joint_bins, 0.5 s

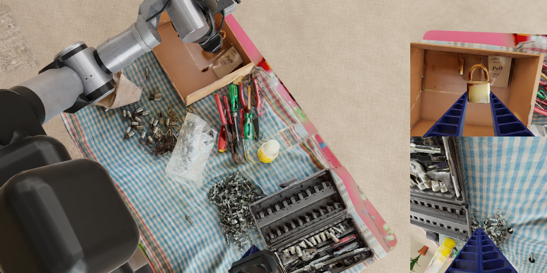R joints 7 -23 -2 -122 -37 80 13, 303 -227 63, 36 22 -91, -93 12 -34, 3. L joints -41 26 4 -78 20 92 79, 501 308 118, 33 3 -94, 10 -100 0, 36. Camera 221 -117 1274, 11 17 -98, 85 -53 0

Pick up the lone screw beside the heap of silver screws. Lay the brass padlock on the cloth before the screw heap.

128 127 128 128 128 128 128 0 129 128 128 126 128 129 128 0
